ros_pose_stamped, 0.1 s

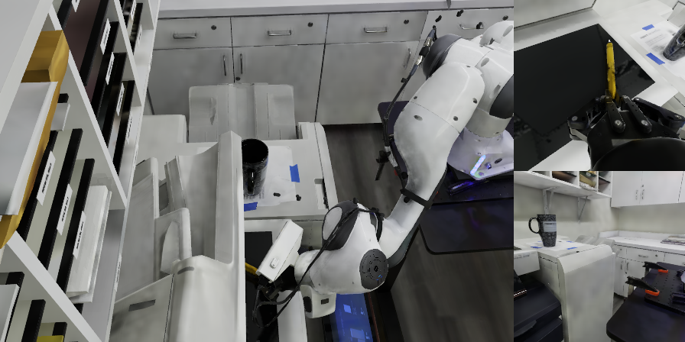R 674 372 25, 53 -39 -76, -58 -81 1, 18. Camera 746 868 1055, -7 -62 -78, -99 11 0
pose: {position: {x: 0.6735, y: 0.3716, z: 0.0249}, orientation: {x: 0.893, y: -0.284, z: 0.331, w: 0.111}}
gripper: {position: 0.0180}

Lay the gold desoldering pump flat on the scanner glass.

pose: {position: {x: 0.6768, y: 0.3751, z: 0.0217}, orientation: {x: 0.894, y: -0.276, z: 0.338, w: 0.105}}
gripper: {position: 0.0000}
